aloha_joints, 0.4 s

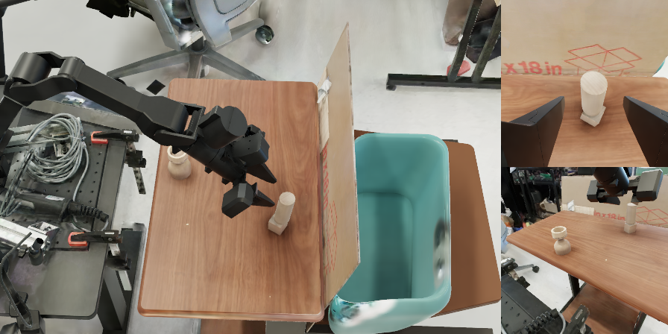R joints -6 124 95 -11 0 -9, 589 -67 106, 76 -9 -65, -1 -99 12, 55. Camera 610 -819 1195, -5 59 -80, 100 8 0
[-0.112, 2.167, 1.654, -0.194, 0.003, -0.157, 0.64]

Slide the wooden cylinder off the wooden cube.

[-0.115, 2.336, 1.782, -0.153, 0.005, -0.158, 0.65]
